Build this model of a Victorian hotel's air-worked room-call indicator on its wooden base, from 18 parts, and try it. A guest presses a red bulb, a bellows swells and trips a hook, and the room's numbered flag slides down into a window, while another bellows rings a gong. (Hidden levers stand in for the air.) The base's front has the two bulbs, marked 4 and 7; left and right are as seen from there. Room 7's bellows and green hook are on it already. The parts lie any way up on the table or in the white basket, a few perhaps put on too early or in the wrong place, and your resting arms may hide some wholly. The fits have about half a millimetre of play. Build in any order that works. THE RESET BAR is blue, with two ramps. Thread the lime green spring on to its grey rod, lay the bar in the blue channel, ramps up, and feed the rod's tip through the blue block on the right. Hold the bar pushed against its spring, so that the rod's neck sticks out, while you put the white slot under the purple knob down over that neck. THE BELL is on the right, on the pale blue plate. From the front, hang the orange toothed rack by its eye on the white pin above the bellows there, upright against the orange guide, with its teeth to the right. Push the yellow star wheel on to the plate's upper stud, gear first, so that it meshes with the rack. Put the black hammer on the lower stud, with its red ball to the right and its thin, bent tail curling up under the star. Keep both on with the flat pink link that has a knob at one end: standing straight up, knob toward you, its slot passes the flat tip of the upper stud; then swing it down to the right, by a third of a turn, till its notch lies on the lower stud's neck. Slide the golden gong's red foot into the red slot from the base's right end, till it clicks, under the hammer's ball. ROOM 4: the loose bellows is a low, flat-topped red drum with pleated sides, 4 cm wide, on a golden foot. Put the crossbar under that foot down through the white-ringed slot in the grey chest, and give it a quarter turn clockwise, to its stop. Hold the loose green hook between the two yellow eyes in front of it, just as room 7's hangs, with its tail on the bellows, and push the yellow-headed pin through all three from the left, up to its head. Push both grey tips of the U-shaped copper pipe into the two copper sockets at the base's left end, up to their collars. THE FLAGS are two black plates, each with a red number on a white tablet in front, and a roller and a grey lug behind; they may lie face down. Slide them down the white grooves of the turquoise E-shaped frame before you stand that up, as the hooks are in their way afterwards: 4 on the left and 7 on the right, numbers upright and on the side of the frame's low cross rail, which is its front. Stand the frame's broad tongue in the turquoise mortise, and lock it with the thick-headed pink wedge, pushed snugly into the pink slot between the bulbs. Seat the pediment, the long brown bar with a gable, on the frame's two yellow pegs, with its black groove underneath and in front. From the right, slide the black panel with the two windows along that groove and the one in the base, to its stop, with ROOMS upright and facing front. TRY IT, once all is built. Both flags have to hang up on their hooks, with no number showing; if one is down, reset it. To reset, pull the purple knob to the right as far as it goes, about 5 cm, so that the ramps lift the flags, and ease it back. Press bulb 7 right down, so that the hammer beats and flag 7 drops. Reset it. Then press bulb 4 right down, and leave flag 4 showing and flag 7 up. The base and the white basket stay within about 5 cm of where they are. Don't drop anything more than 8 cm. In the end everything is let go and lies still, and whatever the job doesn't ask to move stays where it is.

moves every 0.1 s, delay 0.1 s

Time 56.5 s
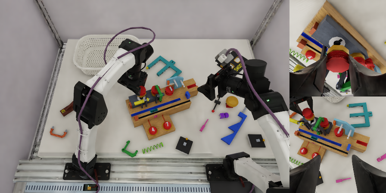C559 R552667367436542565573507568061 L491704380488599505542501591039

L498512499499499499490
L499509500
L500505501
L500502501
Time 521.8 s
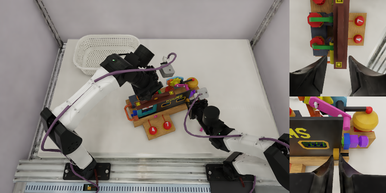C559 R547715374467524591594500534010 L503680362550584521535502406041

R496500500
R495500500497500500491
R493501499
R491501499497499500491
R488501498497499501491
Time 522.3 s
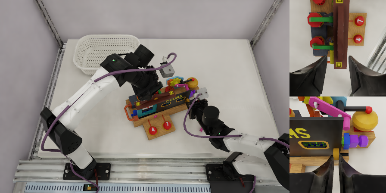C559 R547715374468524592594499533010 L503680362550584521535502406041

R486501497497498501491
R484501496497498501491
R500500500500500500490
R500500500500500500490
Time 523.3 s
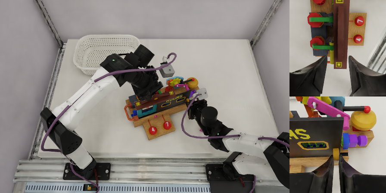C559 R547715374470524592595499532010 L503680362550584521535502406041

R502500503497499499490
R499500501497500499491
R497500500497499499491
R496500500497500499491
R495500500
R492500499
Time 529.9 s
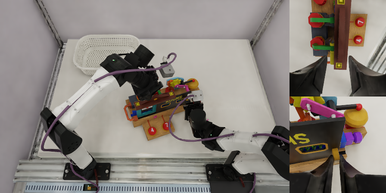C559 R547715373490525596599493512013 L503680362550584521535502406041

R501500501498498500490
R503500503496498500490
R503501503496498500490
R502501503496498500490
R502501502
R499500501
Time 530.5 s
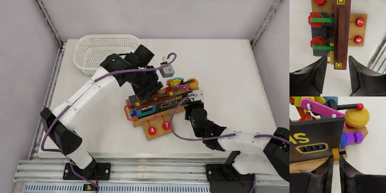C559 R547715373488527596599495514012 L503680362550584521535502406041

R496499500498499499490
R496500500
R495499500
R492499499
R490499498
R488499497
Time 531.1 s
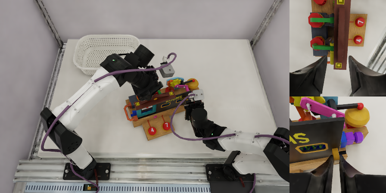C559 R547715373489527596599495513012 L503680362550584521535502406041

R485499497498498499490
R483499497498497499490
R481499497498496499490
R500500500500500500490
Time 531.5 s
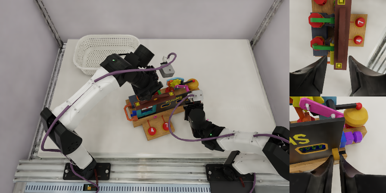C559 R547715372492526596599493510013 L503680362550584521535502406041

R500500500500500500490
hold
hold
R499500500500499500520
R499500500500499500520
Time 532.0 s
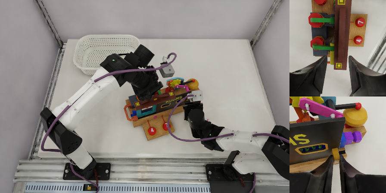C559 R547715372493526596599493510014 L503680362550584521535502406041

R499500500500499500518
R499494503
R499491505502502503500
R499491505502502503500
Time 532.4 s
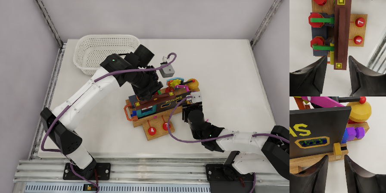C559 R546717371490529595599492513032 L503680362550584521535502406041

R499491505502502503500
R495490504502500503500
R492490504503497503500
R489489504503491505500
R488489504503485507500
R491489504503481508500
R496491502504479509500
R500494500503484507500
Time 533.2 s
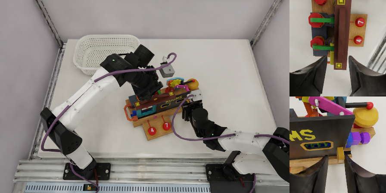C559 R545716373477527593597497525032 L503680362550584521535502406041

R502496500503489505500
R498495499503493503500
R498495499503495502500
R498495499503497502500
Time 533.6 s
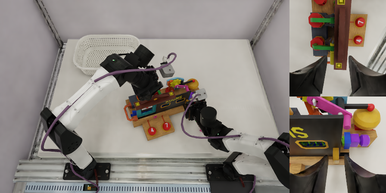C559 R546716373470527591595499532032 L503680362550584521535502406041

R500495499503498502500
R502495500503499502500
R502496499502500502500
R502496500
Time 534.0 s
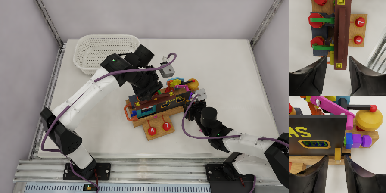C559 R546716373468526591594500533032 L503680362550584521535502406041

R500495500
R500497500
hold
hold
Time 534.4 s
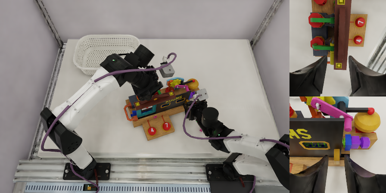C559 R546715373468524592594500533032 L503680362550584521535502406041

hold
R500501500501500500500
R499500499502500500500
hold
R498500500
R498501501501500499477
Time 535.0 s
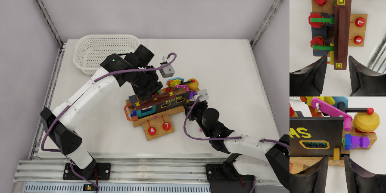C559 R546714373467522592594501533032 L503680362550584521535502406041

R499502500500500499477
R499503500500501499484
R500503499
R500503499
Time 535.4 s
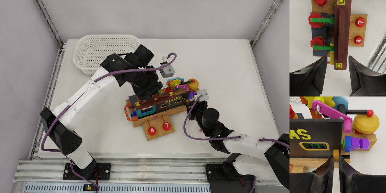C559 R546714373468521592594500533010 L503680362550584521535502406041

R500503499
R500503499499500499490
R500503499499500499490
R500503499499500499491
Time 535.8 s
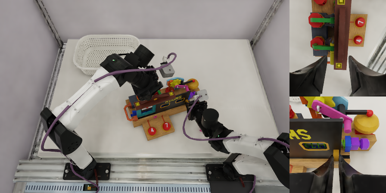C559 R546714373468521593595500532010 L503680362550584521535502406041

R500503499
R500502499
R500502499
R500502499
R500503500
R500502500
R500502499
R500502500
R500502500
R500502500
R500502500
R500502500
R500502500
R500502500
R500502500
R500502500
R500502500
R500502500
R501502500
R502502500498499501491
R504502501
R504501501
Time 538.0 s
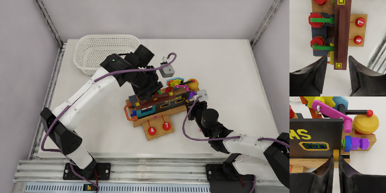C559 R546714373468521592594500533010 L503680362550584521535502406041

R506501501499500501491
R506501501
R506500501
R506501501
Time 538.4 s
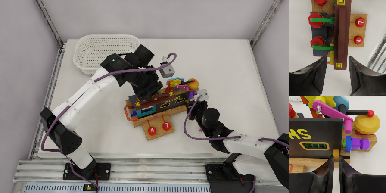C559 R546714373467521592594500534010 L503680362550584521535502406041

R506501501
R506500501
R506501501
R506501501
R506500501
R506501501
R506501501
R506500501
R506501501
R506501501499502501514
R506500501499502501511
R506501501499502501509
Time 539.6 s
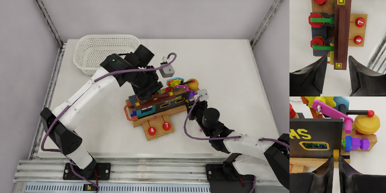C559 R547716373467524591594499534021 L503680362550584521535502406041

R503493503502501503500
R500487504504501505500
R499486503505501505500
R498487503505501504500
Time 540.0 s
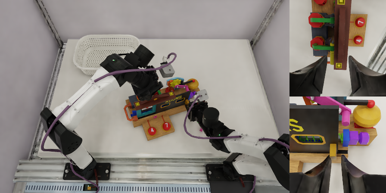C559 R547718372468527591594500534020 L503680362550584521535502406041

R498488503505500504500
R496492501503500502500
R495496499
R494500497
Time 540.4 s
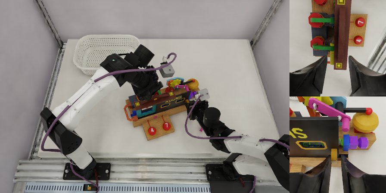C559 R547715373467522592594501534020 L503680362550584521535502406041

R494501497499500498500
R493501497
R494502498
R494502499
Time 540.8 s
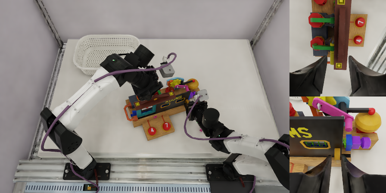C559 R545715372466522591594501534020 L503680362550584521535502407041

R493502499
R491502498
R490502498
R489501499
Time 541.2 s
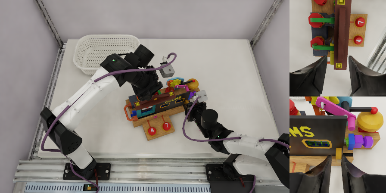C559 R544715371466522591594501534020 L503680362550584521535502407041

R488500500
R487499500
R485498500
R485496500
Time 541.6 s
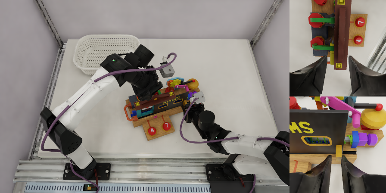C559 R542716370467524591594500534020 L503680362550584521535502407041

R486495501
R485494501
R485494502
R486494502
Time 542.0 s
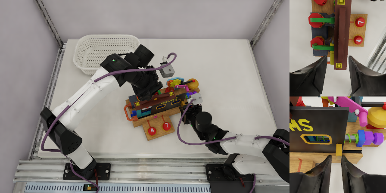C559 R540717369467524591594500534020 L503680362550584521535502407041

R486494502
R486494501
R485493501
R485493501
